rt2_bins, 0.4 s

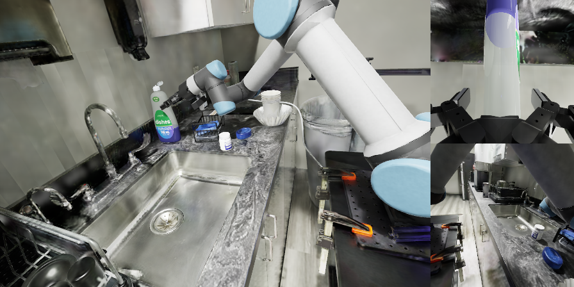R 832 -232 334, 90 1 -43, -1 100 0, 85. Camera 284 524 574, 37 -81 -46, -93 -35 -15

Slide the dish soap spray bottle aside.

0 133 128 127 128 128 128 0
